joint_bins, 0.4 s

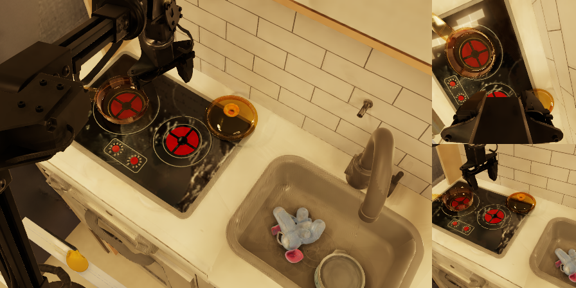R joints 16 18 7 2 62 -52, 338 96 84, 2 1 -100, 92 -40 1, 47. Camera 41 -176 601, 41 26 -87, 53 -85 0

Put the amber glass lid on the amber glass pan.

87 146 105 128 131 155 237
